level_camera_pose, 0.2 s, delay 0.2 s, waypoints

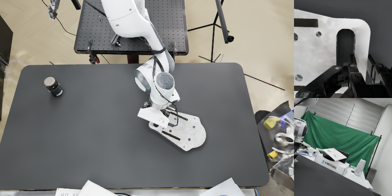R 35 1055 440, -9 100 0, -92 -8 39, 23. Camera 1102, 0 89 46, 100 0 0
R509764360491600500408492539023

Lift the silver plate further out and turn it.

R509762349490600501403490522000
